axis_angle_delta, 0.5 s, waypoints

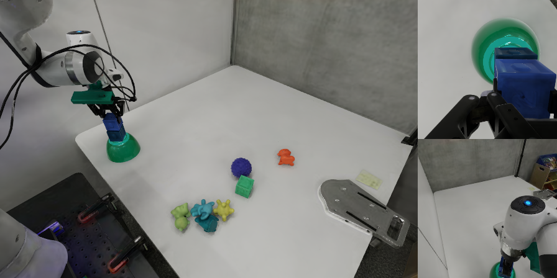R 402 377 173, 0 0 -100, -69 72 0, 48. Camera 177 -394 723, 52 51 -68, 70 -72 0

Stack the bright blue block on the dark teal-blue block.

position: -0.3 -0.2 0.1; rotation: -0.69 0.25 0.68 0.4; gripper: 0.7
